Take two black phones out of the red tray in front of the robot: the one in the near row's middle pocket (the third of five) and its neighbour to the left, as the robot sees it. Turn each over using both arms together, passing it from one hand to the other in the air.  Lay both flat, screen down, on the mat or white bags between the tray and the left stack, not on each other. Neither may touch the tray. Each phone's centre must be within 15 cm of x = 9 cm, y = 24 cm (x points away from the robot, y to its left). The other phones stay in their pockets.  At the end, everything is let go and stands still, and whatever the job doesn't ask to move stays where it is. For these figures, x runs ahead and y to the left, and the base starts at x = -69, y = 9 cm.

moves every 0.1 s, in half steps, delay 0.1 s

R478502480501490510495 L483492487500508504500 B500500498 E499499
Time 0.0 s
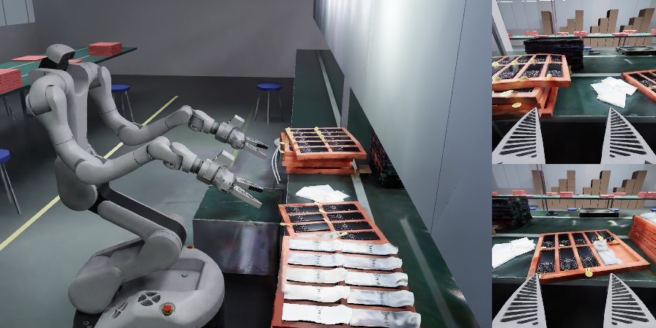C520 R516679640589545492490502400119e360654664 L525672757590543493492502400119e369654782 E500530

R456504460500480520495 L468486475503516508500
R459498447498484518500 L470484476503516508500
R458496457498490520494 L466484475503514508491
R447500470498490526494 L457476465503516510491
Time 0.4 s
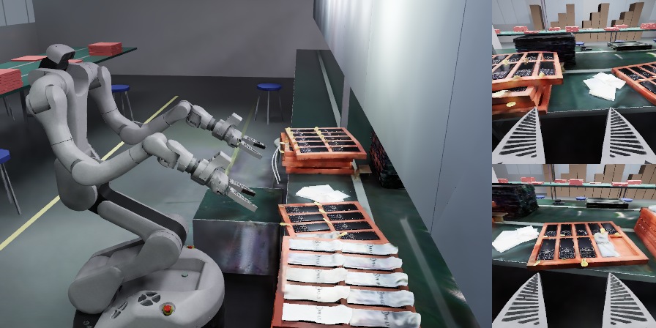C520 R508681635583555501501502400112e362652653 L520671753587548486483502401117e370653785 E500530

R442496475498492528490 L452472460503516512491
R442496481496494528494 L453472464503514512500
R442500479495498531491e516418338 L453472462503514510493
R428504474493502539494e521400340 L453472464502514506495
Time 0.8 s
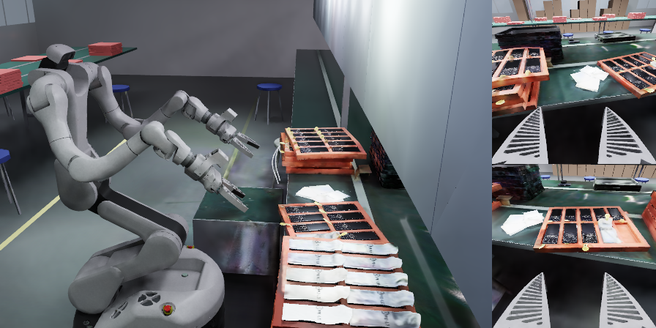C520 R500682635574567507507503400100e366647639 L510667745580555479473502404104e373650789 E500530

R433502466493504533500e515410366 L472480478502506506500
R419502463493506539494e522402382 L471488488507504511495e539422605
R410500459492510543494e530400401 L461482487509504517495e551404606
R407496466492512545490e538404429 L446472482509506517493e554398594
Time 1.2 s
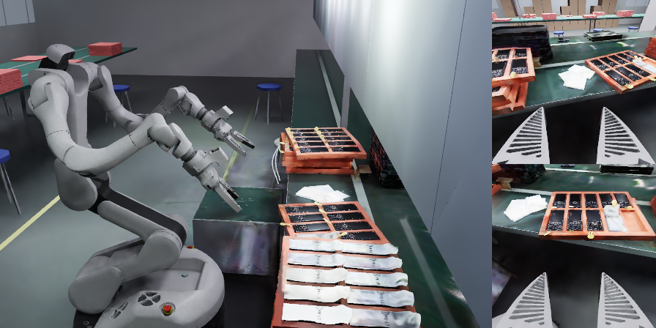C520 R492684637564577507509503400090e368638624 L504664737577558473466501406097e375645798 E500530

R407492472494514547494e534390423 L436468477510508519495e553400576
R410490479494516547490e526362409 L430464476510508519492e553406558
R416484477494520545494e524338408 L428462474510508519495e553394558
R450472456494522527500e512368429 L449468490509504513500e538410549
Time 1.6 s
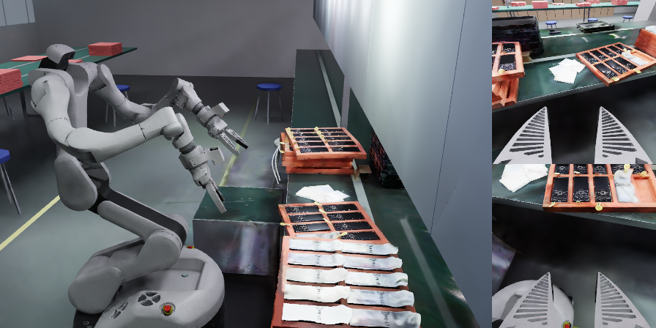C520 R479688641546589506508502400079e373626615 L497662731571564471462500408088e381635806 E500530

R460466459496522522494e512380449 L460470497507502511495e534378565
R476464474497518516494e518400472 L478470502505502508495
R496458496499512510500 L495464508504498502500
R504468500500506504500 L498474502e512420527
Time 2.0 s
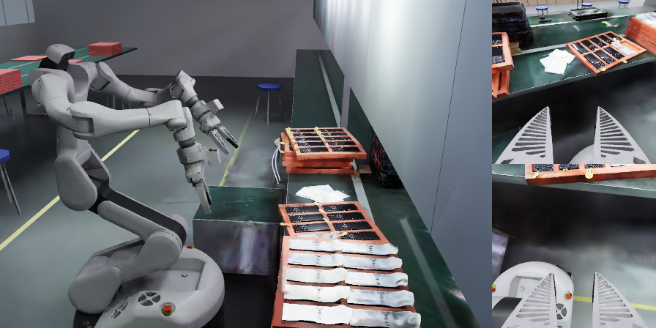C520 R465688638526597499497500400069e376604605 L486659725562572470457499410081e388614817 E500530

R501480506500504504494 L500470504502500498500e507440517
R487496509501504508494e510468501 L494476497500502502500
R491492509501504506500 L489482491
R499486508500502504500 L491488493502500502500e506458505
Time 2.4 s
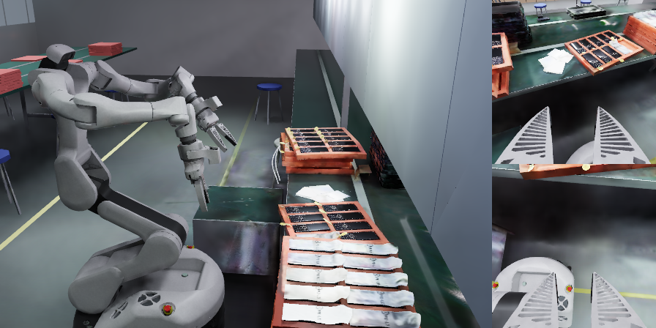C520 R463686638520598498494500400063e378598606 L484656725561573470457500410081e390604820 E500530

R493494507501502506500 L494488495e507456507
R493496507501502506500 L500478496500500498500
R492494505500502504500 L496484494500502500500
R490494505500502504500e506466501 L489492491e504466504
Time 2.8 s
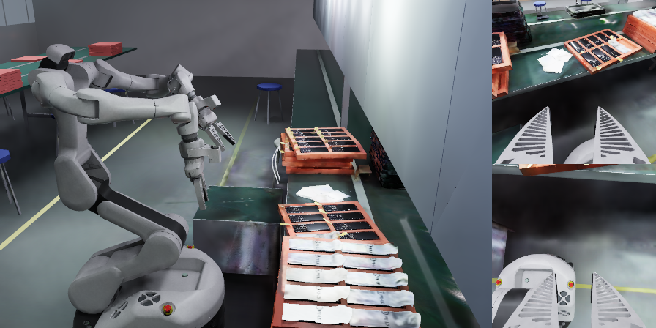C520 R461686640516599498492500400063e380594607 L482654723560574471456500410081e391598821 E500530

R496494504e506472501 L494492497e502470504
R511484507 L504482500
R506492505 L502492500
R502496504 L500496498
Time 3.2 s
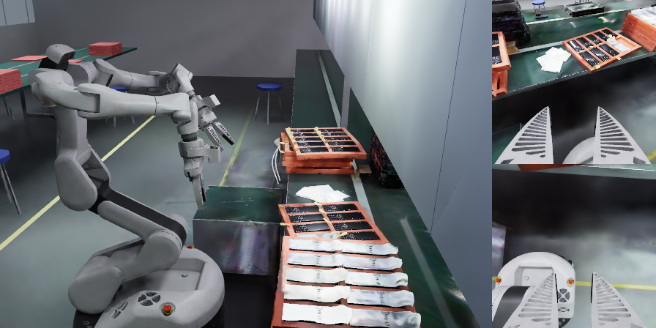C520 R460685639515599498492499400063e380591606 L481654723560575471456500410081e392594821 E500530

R502496504 L498496498
L498496498
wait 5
B505498501
B510497502
B514496503
B518494504
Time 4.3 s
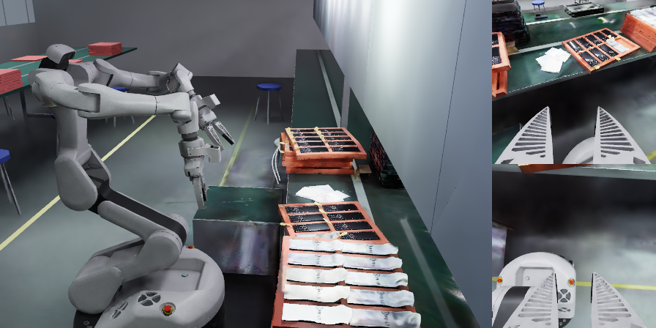C520 R460685640515599498491500400063e381591606 L482654722560575471456500410081e392594821 E500530

B520493504
B521492503
B521492503
B522492504
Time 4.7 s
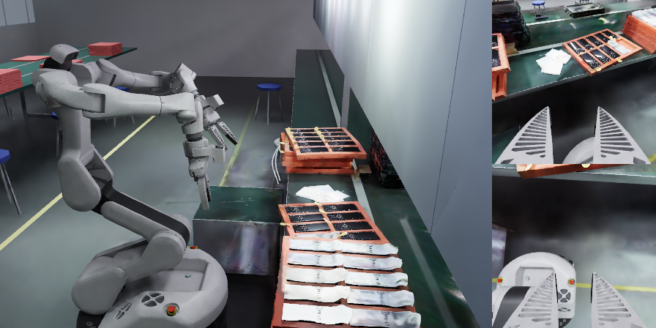C520 R465685639515599498492500400063e385591605 L486654721560575471456500410081e396594820 E500530

B522492504
B522492504
B521492504
B521492504
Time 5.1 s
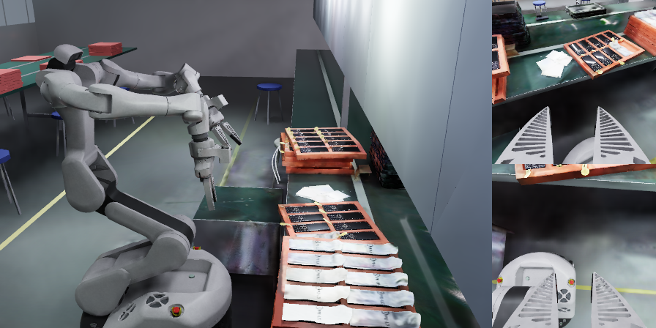C520 R470685638515599498492500400063e391591603 L490654720560575471457500410081e400594818 E500530

B521492504
B521493504
B522493504
B522493504
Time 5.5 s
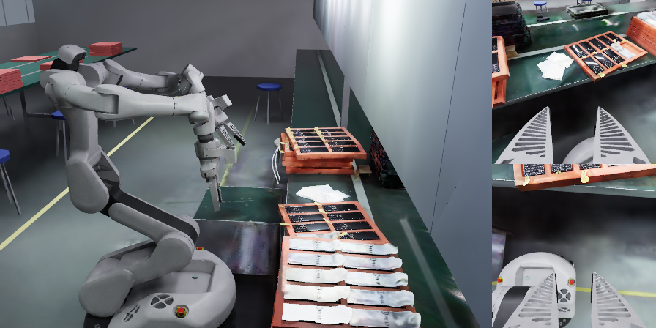C520 R475685636515599499493500400063e396591602 L494654719560575472457500410081e403594817 E500530

B522492504
B522492504
B521492504
B521492504
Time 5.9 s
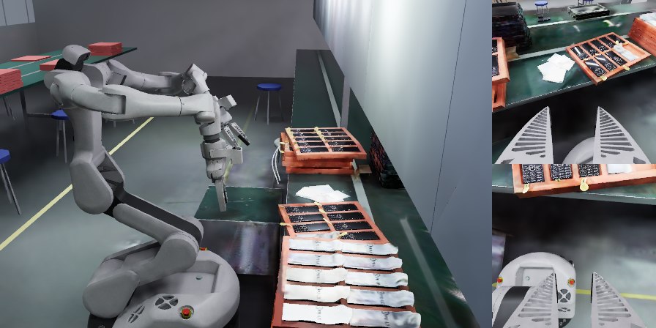C520 R480685636515599499494500400063e401591600 L499654719560575472458500409081e407594815 E500530

B521492504
B521492504
B521492504
B521492504
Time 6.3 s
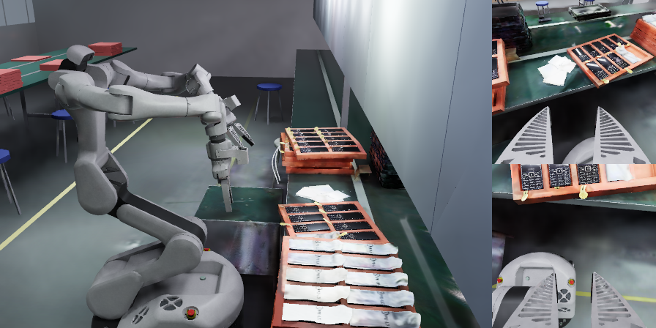C520 R485685634515599499495500400063e407591598 L503654718561575473459500409081e411594813 E500530

B521492504
B522492504
B522492504
B522492504
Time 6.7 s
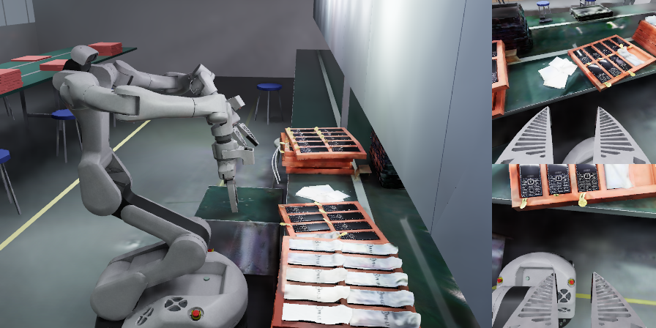C520 R490685633515599499495500400063e412591597 L508654717561575473459500409081e415594812 E500530

B522492504
B521492504
B521492504
B521492504
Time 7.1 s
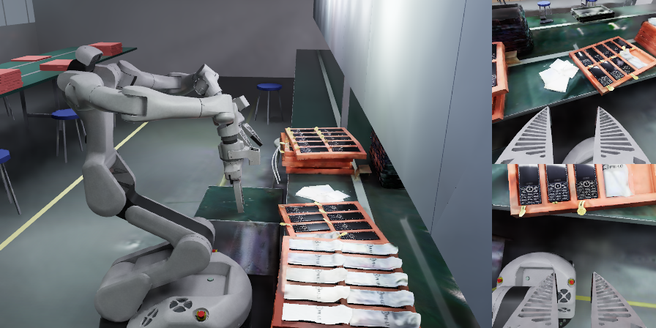C520 R495685632515599499496500400063e417591595 L513654716561575473460500408081e419594810 E500530

B521492504
B521492504
B521492504
B521492504
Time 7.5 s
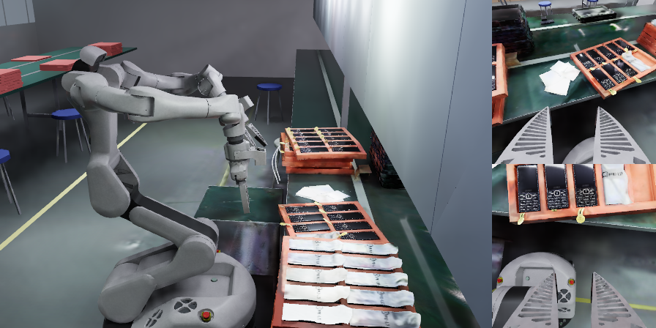C520 R500685632515599499497500400063e423591594 L517654715561575474461500408081e422594809 E500530

B522492504
B522492504
B522492504
B521492504
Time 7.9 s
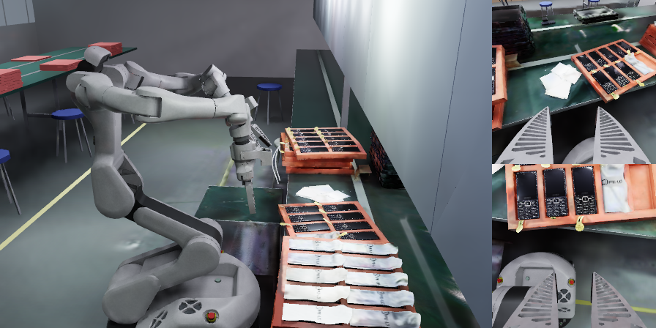C520 R505685631515599499498500400063e428591592 L522654714561575474461500408081e426594807 E500530

B521492504
B521492504
B521492504
B521492504
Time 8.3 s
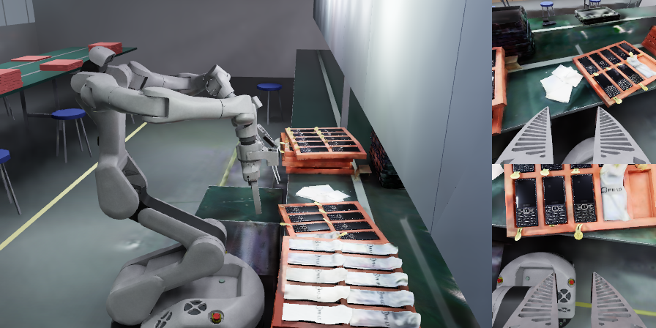C520 R511685630515599499498500400063e434591591 L526654714562575475462500407081e430594806 E500530

B521492504
B521492504
B521492504
B522492504
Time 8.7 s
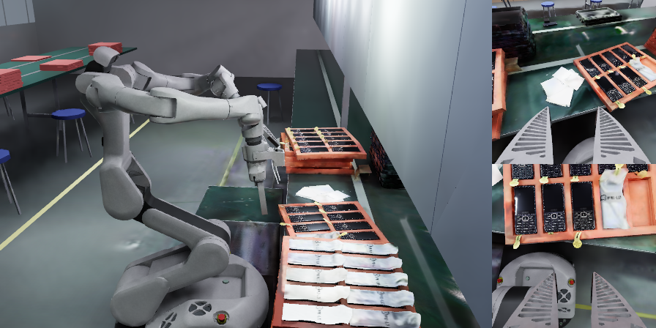C520 R515685629515599499499500400063e438591590 L530654713562575475463500407081e433594805 E500530

B522492504
B522492504
B522492504
B521492504
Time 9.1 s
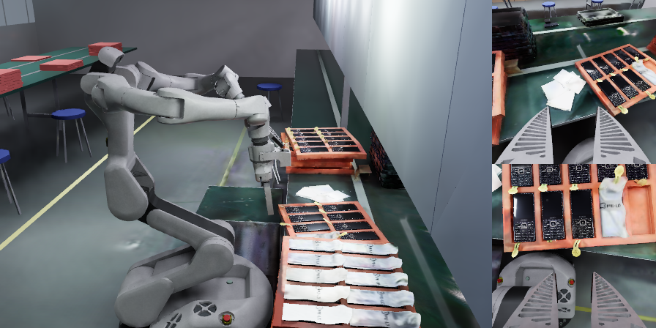C520 R521685628515599500500500400063e445591588 L535654712562575476464500407081e438594803 E500530

B521492504
B521492504
B521492504
B521492504
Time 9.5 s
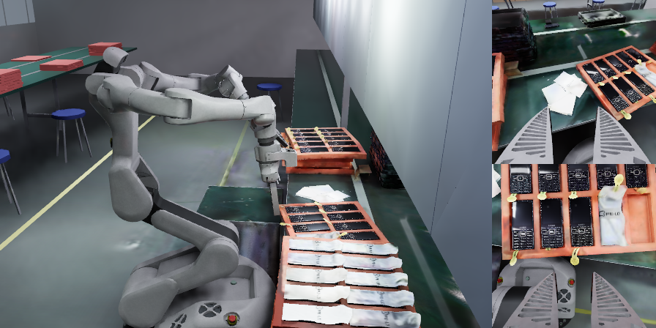C520 R526685628515599500501500400063e450591587 L540654712562575476464500407081e441594802 E500530

B521492504
B521492504
B521492504
B521492504
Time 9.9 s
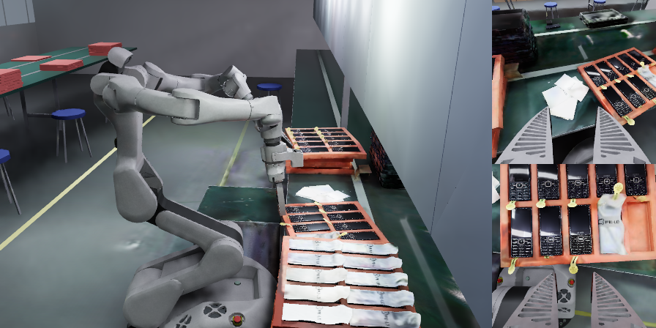C520 R531685627515599500501500400063e456591586 L544654711562575477465500406081e445594800 E500530

B521492504
B521492504
B521492504
B522492504
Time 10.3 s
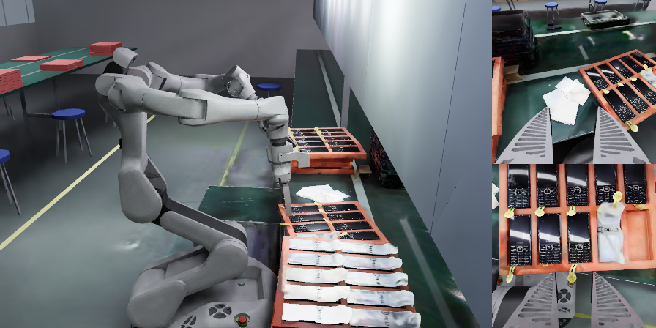C520 R536685626515599500502500400063e461591584 L549654710562575477466500406081e449594799 E500530

B522492505
B522492504
B521492504
B521492504
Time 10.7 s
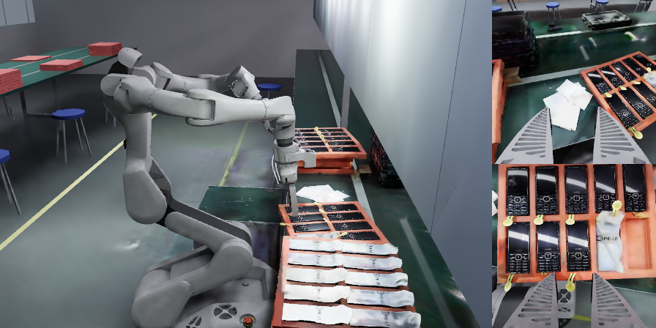C520 R542685626515599500503500400063e467591583 L553654710563575478466500406081e453594798 E500530

B521492504
B521492504
B521492504
B521492504
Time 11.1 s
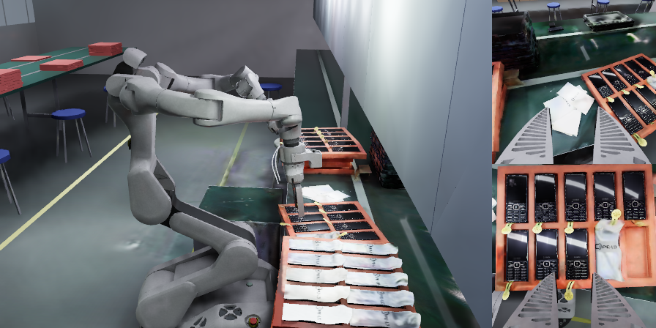C520 R547685625515599500504500400063e472591582 L558654710563575478467500406081e457594797 E500530

B521492504
B516493503
B512494502
B507496501
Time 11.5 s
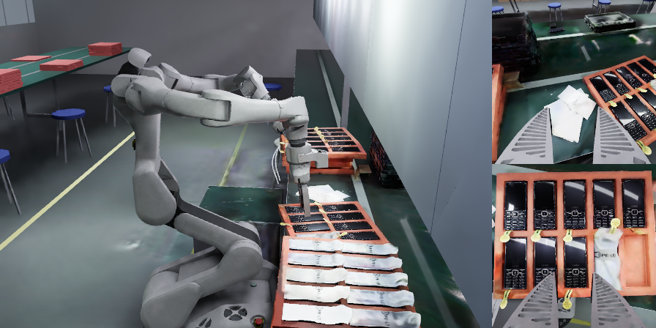C520 R552685624515599500504500400063e477591581 L562654709563575479468500405081e460594795 E500530

B504497501
hold
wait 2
R510520500500500506500
R520540499499498512500
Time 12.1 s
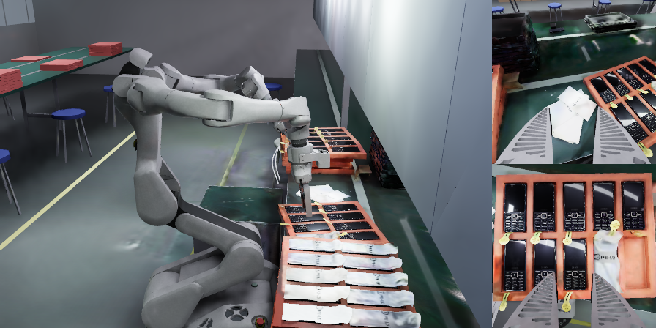C520 R553685624515599501504500400063e479591582 L563654709563575479468500405081e461594795 E500530

R508536500498498510500
R502536500498498508500e524492537
R502538496498498510500e524490543
R514524497498496508500
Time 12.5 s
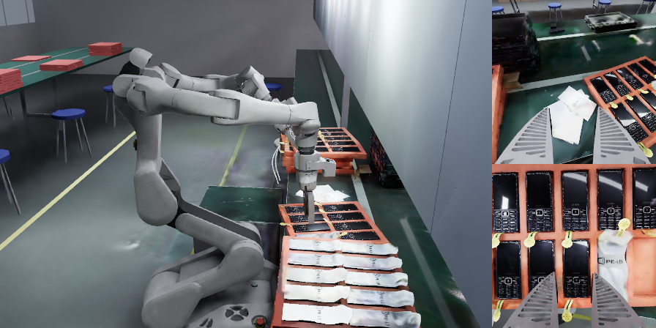C520 R555693625508600501504501400063e484592590 L563654709563575479468500405081e461594795 E500530

R508514500
R496522498498498506500
R496522496498498508500e516506543
R494522498498498510500e518508553
